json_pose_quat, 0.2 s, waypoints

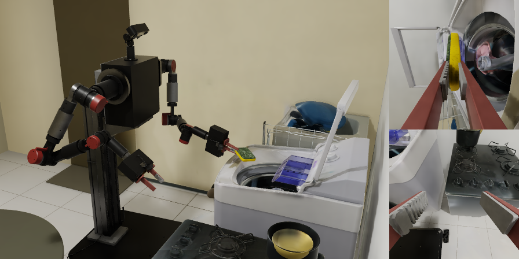R 318 -410 77, 80 -1 -60, 0 -100 2, 70. L 537 34 78, 94 -26 -21, -21 5 -98, 11. Camera 945 -1676 825, -32 88 -34, 94 34 0
{"right": {"position": [0.318, -0.410, 0.077], "rotation": [0.006, 0.896, 0.006, 0.444], "gripper": 0.070}, "left": {"position": [0.537, 0.034, 0.078], "rotation": [0.377, -0.474, 0.619, -0.501], "gripper": 0.011}}

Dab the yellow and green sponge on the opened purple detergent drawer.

{"right": {"position": [0.319, -0.413, 0.078], "rotation": [0.007, 0.896, 0.006, 0.444]}, "left": {"position": [0.468, 0.019, 0.043], "rotation": [0.384, -0.450, 0.611, -0.527], "gripper": 0.000}}
